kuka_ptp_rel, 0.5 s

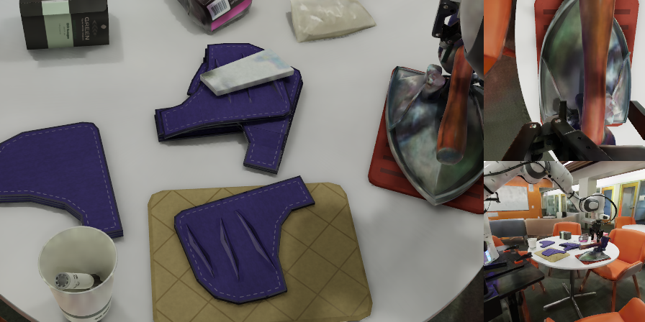R joints -15 55 -3 -75 5 129 -3, 711 -217 147, 0 2 -100, 32 95 2, 68. Camera -14 191 871, 60 -9 -79, -5 -100 8

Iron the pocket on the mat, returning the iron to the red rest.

PTP_REL {A1 0.22, A2 -0.16, A3 -0.22, A4 -0.31, A5 0.03, A6 0.20, A7 -0.14}
